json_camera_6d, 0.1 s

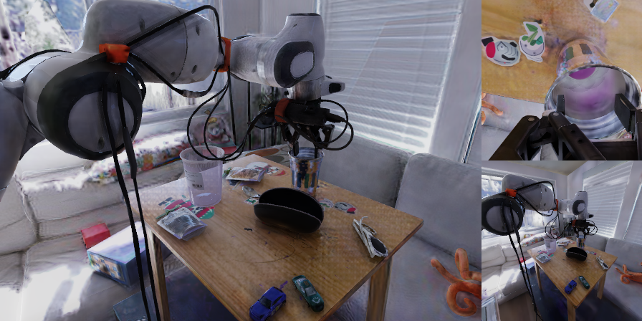R 178 -17 805, 14 83 54, -83 -20 52, 56. Camera 415, -2 -92 -38
{"arm": {"position": [0.178, -0.017, 0.805], "rotation": [-0.541, 0.520, -0.661, -0.829, -0.200, 0.522], "gripper": 0.056}}

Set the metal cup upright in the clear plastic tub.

{"arm": {"position": [0.180, -0.010, 0.809], "rotation": [-0.540, 0.526, -0.657, -0.829, -0.198, 0.523], "gripper": 0.057}}
